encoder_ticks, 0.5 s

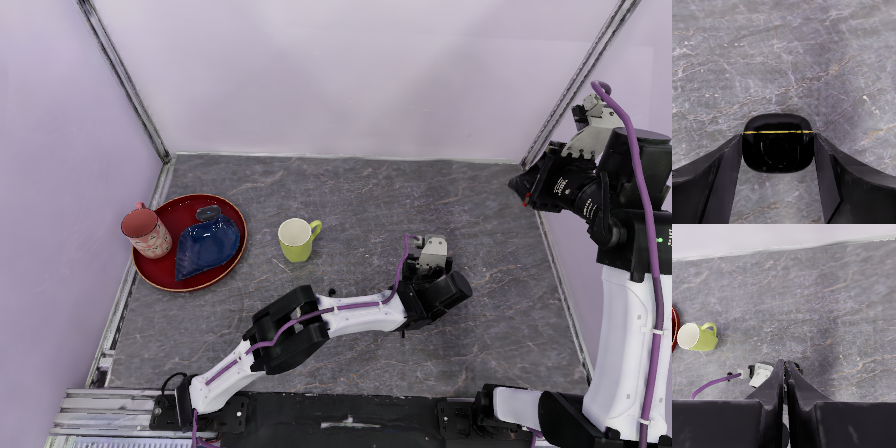R joints -5 77 115 -66 -15 9, 314 -276 437, 86 20 -46, 8 -96 -26, 0. L joints -68 135 103 -11 -49 -43, 318 -193 84, 88 -18 -44, -13 -98 13, 54. Camera -101 24 939, 54 0 -84, 2 -100 1
1990,2930,3352,1295,1881,2155,0,1271,3582,3223,1928,1487,1562,54

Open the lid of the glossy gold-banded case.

1988,2930,3352,1295,1881,2155,0,1302,3623,3294,2202,1548,1814,31
